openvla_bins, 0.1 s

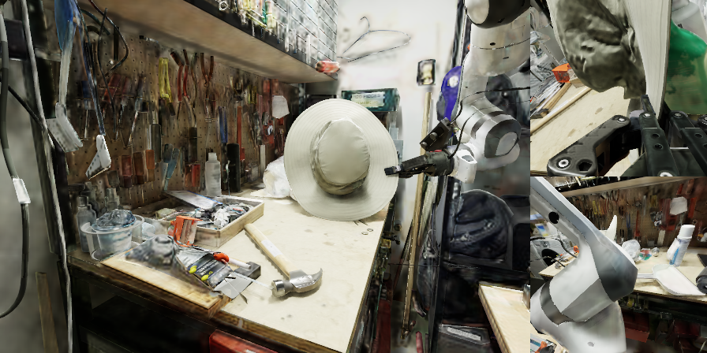R 360 -14 821, -99 17 4, 9 32 94, 9. Camera 268, -1 -98 -18

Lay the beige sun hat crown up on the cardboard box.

125 123 118 122 128 128 1
